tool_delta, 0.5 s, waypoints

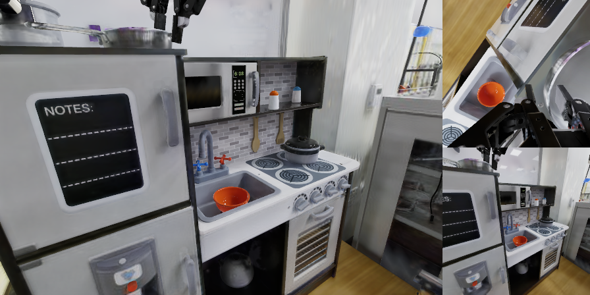R -84 -68 392, -23 97 9, -90 -24 36, 30. Camera 325, -1 32 95, 100 4 0

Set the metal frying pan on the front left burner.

R499507502498500499500
